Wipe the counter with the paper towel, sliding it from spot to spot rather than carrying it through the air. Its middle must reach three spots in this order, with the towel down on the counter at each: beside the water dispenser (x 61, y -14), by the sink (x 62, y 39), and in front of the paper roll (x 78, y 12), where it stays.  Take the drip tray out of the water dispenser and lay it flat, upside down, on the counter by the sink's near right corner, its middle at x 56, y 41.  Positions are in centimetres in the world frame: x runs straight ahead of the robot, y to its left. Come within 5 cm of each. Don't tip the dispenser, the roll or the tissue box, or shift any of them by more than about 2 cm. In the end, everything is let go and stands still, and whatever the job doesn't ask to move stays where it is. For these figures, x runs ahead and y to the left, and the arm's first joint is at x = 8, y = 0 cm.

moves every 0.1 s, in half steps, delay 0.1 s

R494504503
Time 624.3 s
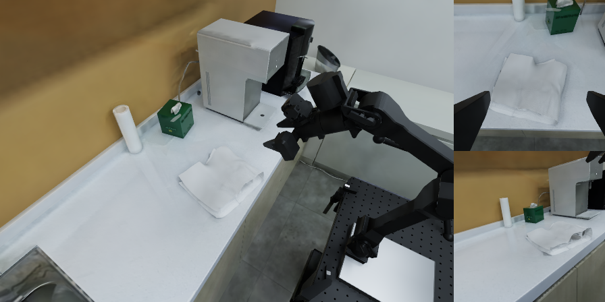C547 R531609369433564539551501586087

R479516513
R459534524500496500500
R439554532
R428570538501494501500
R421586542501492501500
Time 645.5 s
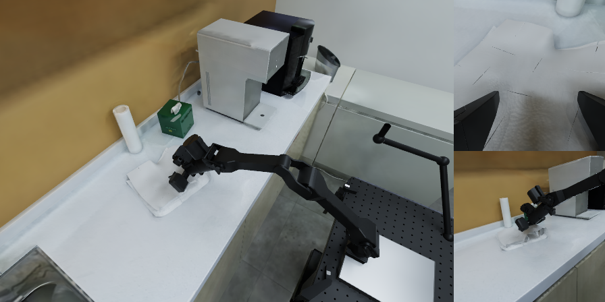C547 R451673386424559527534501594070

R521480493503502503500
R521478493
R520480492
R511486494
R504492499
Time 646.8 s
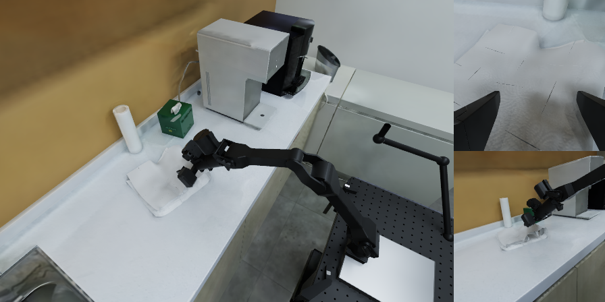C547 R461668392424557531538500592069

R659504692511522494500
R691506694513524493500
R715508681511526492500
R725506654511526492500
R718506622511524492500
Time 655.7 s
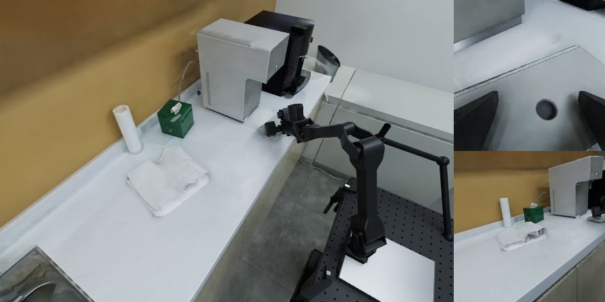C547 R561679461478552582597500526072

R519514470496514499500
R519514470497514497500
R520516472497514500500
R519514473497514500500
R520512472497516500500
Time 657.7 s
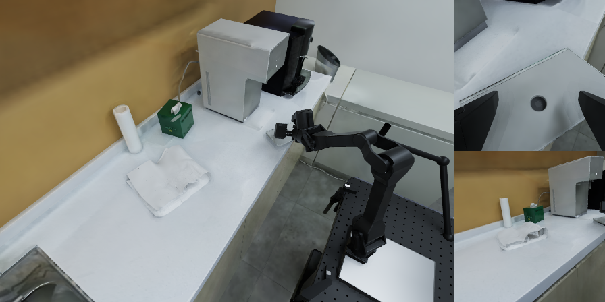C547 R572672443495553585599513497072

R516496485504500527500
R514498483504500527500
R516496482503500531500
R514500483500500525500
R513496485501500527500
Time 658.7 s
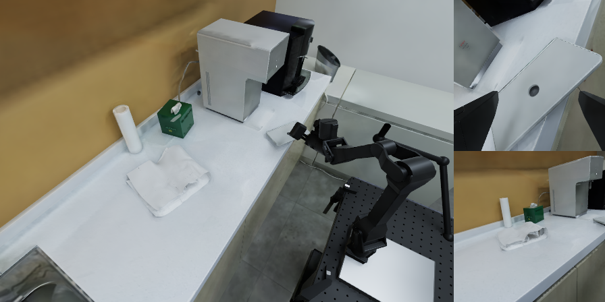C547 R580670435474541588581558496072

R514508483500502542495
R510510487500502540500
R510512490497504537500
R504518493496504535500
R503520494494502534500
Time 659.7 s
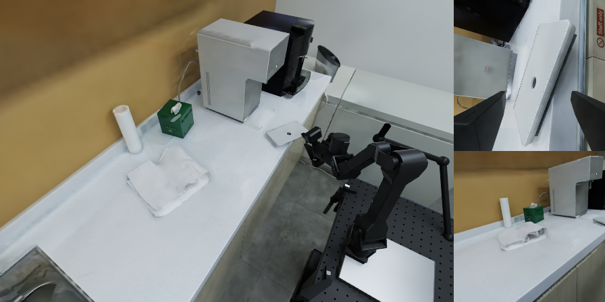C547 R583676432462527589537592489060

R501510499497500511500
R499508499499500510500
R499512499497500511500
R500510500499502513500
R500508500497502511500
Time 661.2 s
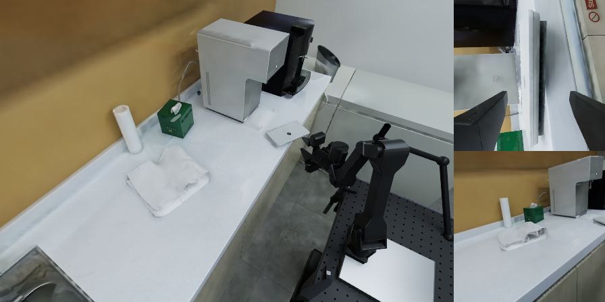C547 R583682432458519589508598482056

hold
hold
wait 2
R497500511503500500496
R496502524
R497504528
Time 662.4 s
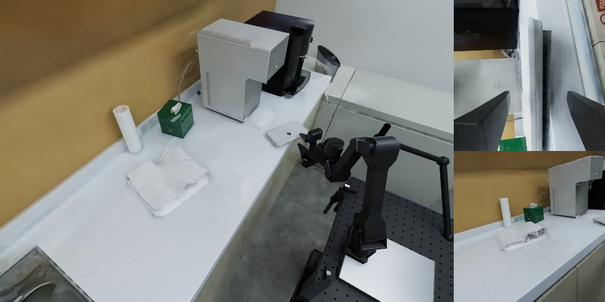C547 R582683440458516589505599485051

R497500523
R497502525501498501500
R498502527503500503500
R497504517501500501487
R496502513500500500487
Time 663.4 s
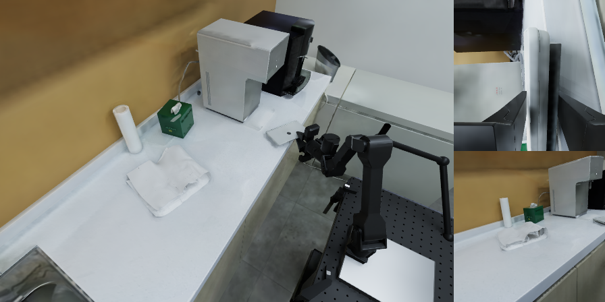C547 R581683448457513589504599487021

R500502500499500501480
R500490500
R501478499
R500472500
R500468500
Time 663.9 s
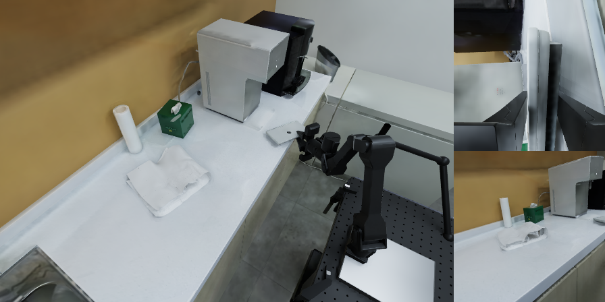C547 R581682448457515589505599486020

R500466500
R501466501
R499466501
R499466501
R500474500
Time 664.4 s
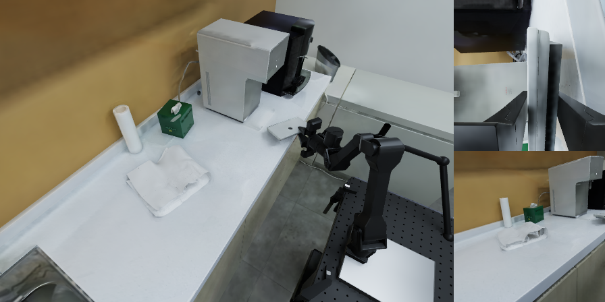C547 R581675448457515589505599485020

R499474501
R499470501
R499464501
R501462501
R501464501
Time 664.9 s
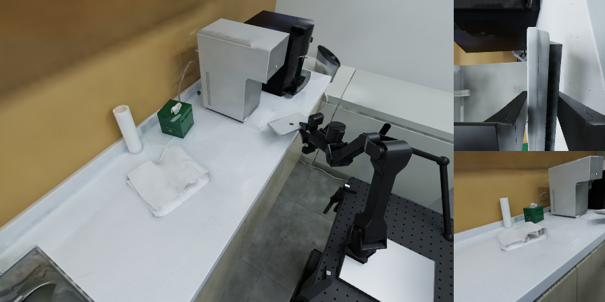C547 R581668448457515589505599485020

R500464500
R500464500
R499464501
R500472503
R501486501
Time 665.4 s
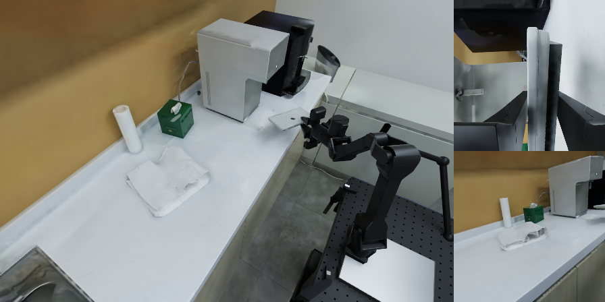C547 R581661448457515589505599485020

R500494500
R500494500
R500494500
R500494500
R499494501
R500496500
hold
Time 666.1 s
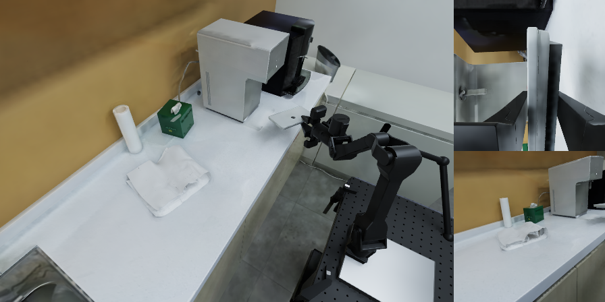C547 R581660448457515589505599486020

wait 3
R494500500
R476500498500496497490
R448498495499490496490
R419496490500484494490
R395494482500480492490
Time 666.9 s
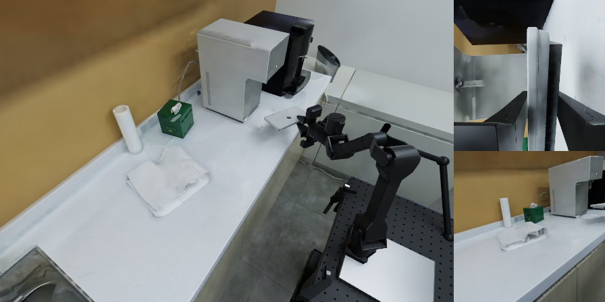C547 R574660447453516587507599486019

R373492474501476490490
R355492461500472489490
R339492442500468489490
R329490424501466487490
R321490404504464484490
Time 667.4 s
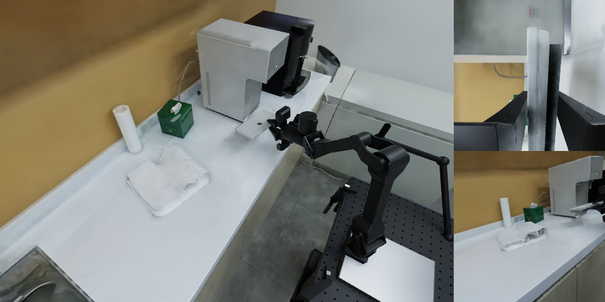C547 R539658436435520573519598489019

R320488383506462483490
R324486362506460483490
R331486340507458484490
R344482322510456485490
R360482304510456485490
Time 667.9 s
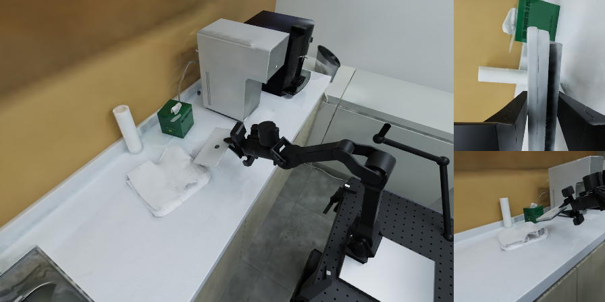C547 R495654402416528547533594504019

R377484293511456486490
R398482286513458487490
R422482285514458486490
R443484286514460489490
R462482296514462492490
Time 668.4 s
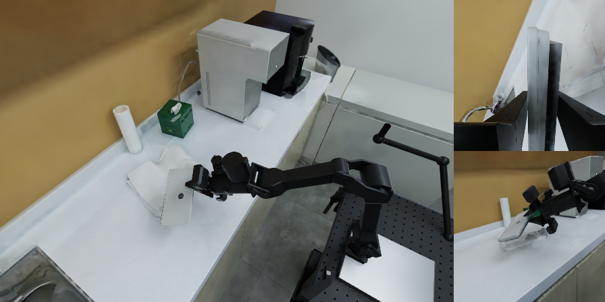C547 R469650349408535516538588528019

R479484310514464492490
R494484326513468493490
R505488346511472494490
R509488370510476496490
R512492398509482497490
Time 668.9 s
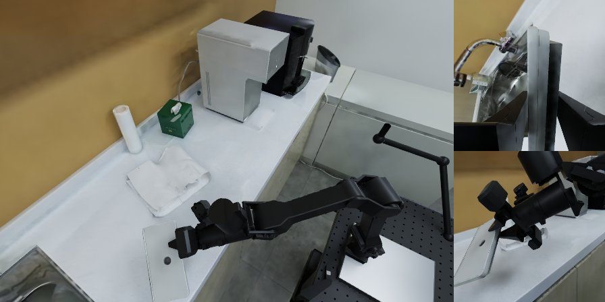C547 R466647304409540493532582548019

R512492427507486499490
R506496458504492499490
R503498486
hold
hold
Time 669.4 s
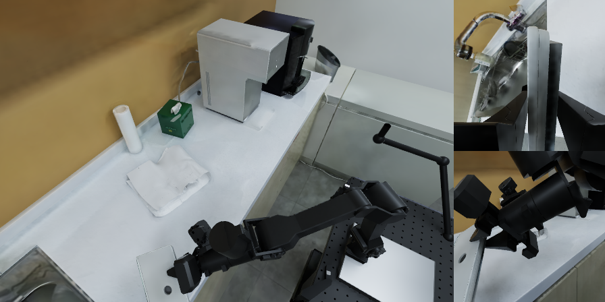C547 R468645291410542487529579554019

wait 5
R499500499537486506490
R500502500572470510490
R499500501590464512490
R500502500589464510490
R500502500588464512490
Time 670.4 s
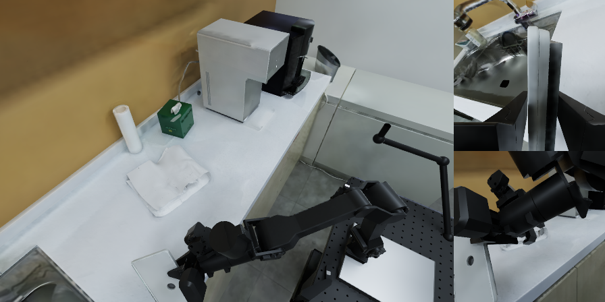C547 R468645291410541487509547588019

R500500500589464513490
R500502500589464510490
R500502500589464510490
R500500500588464512490
R500500500589464513490
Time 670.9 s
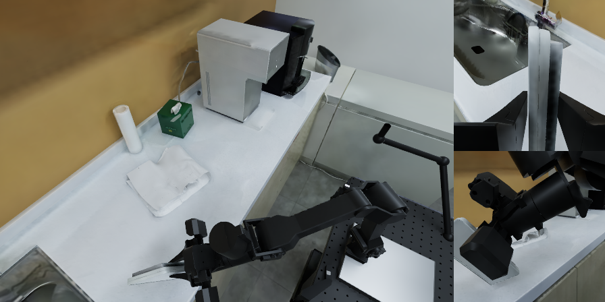C547 R468645291410541487474473593019

R496514499564472505490
R489524497540482497490
R487524499523490494490
R487524499523488494490
R486524497525488495490
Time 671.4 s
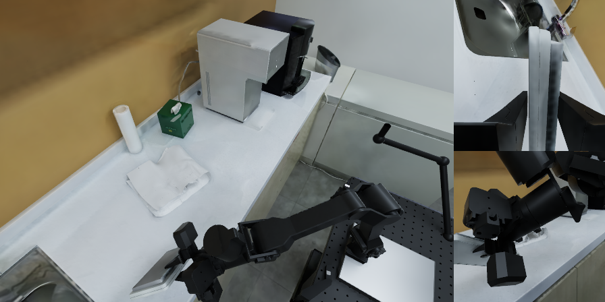C547 R466649291412545487458437565019

R487524499524488496490
R487526499524488496490
R486528497525488495490
R487522499524490496490
R489522497524488496490
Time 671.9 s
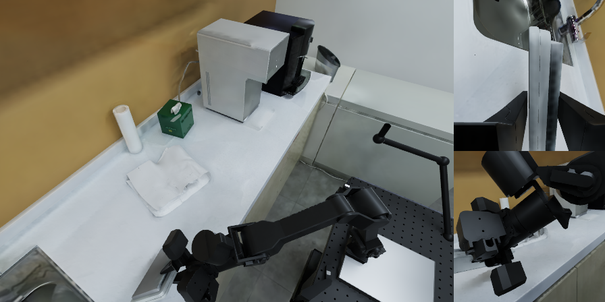C547 R463655290415551487449427546019

R486524497524488496490
R487524499523488494490
R487526496523488494490
R486526497527488496490
R487524499524490496490
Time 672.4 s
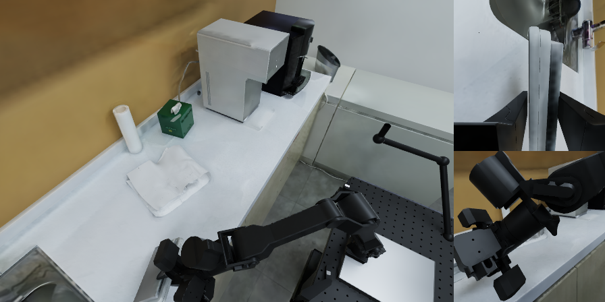C547 R460661290419557488442422525019

R489524500524490496490
R487524499525488495490
R487526496525488495490
R492528497517492497490
R496528499507496499490
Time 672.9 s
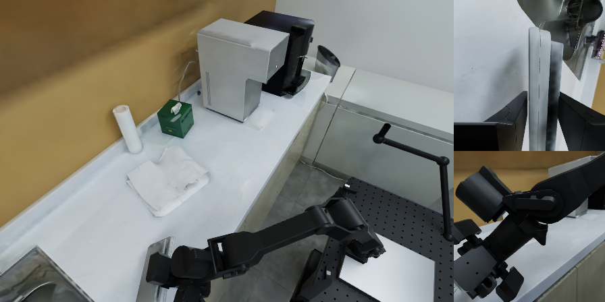C547 R457667289422562492438422502019

R499532499504498499490
R500520500
R497512500501498496517
R494506500500498492517
R500512503500500486530
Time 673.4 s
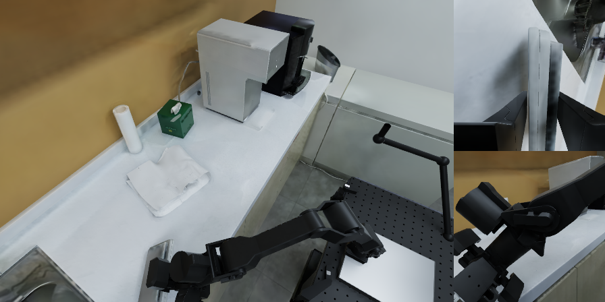C547 R456671289423563493437423499029

R507522501500500480511
R514532500502500479515
R517530500500500480506
R513520501499500487500
R518510502500500494500
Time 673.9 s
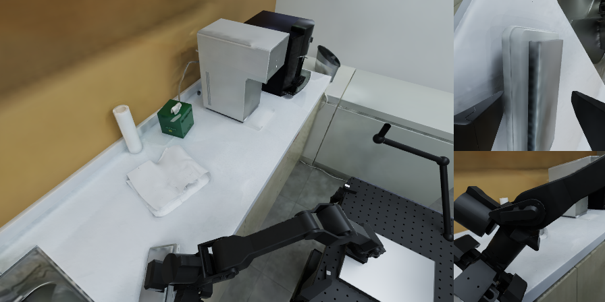C547 R459676289433574493426433498059

R525504500
R533506499500500497500
R531506500
R530506502500500497500
R518504502
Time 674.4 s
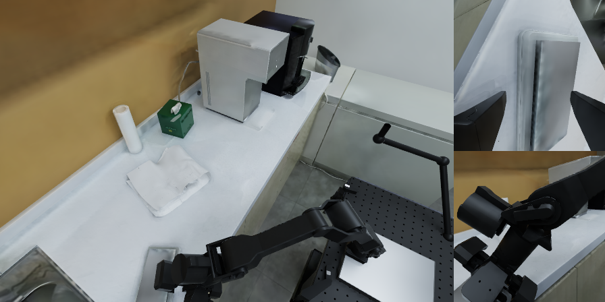C547 R465677289434575493425434498058

R514494500500500497512
R514482500500500497512
R516476502501500499505
R510484501
R510486501500500500516
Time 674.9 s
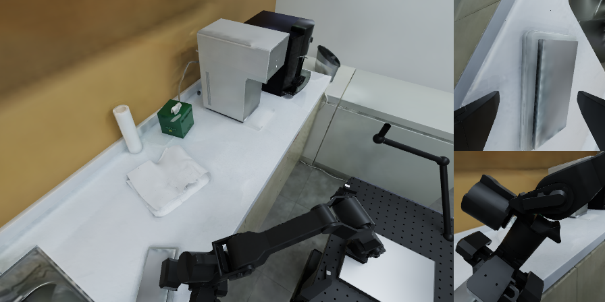C547 R469673289435576493424435498070

R510482501499500499516
R511476500499500499507
R510474501
R511474500
R510474499
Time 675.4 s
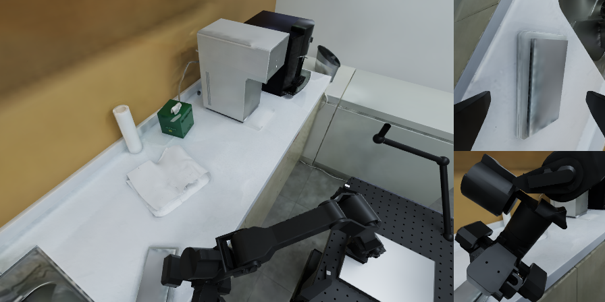C547 R471667290435576493424435498086

R511474500
R508482500
R503492500
hold
hold
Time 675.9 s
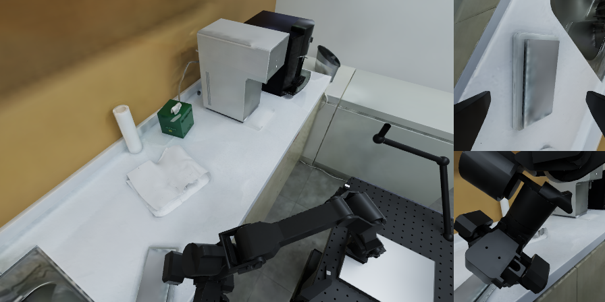C547 R472662289435575493425434498086

R501504501
hold
R501504501
hold
hold
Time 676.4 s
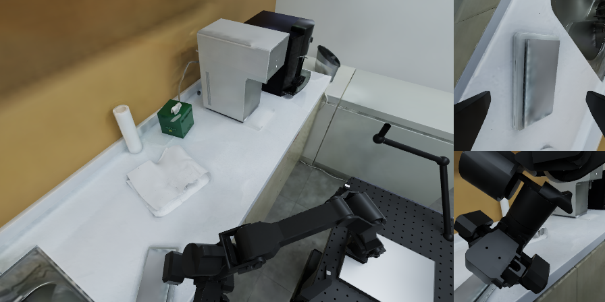C547 R472662289435576493424435498086

hold
hold
hold
hold
hold
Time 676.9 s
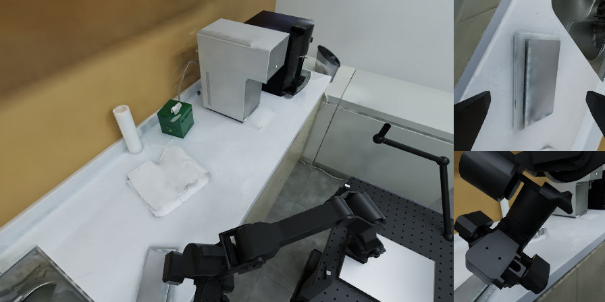C547 R472662289435576493424435498086

hold
hold
hold
hold
hold
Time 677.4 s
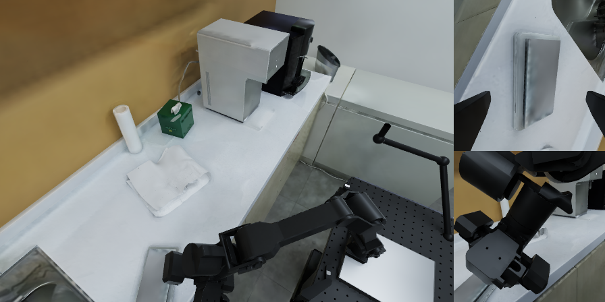C547 R472662289435576493424435498086

done
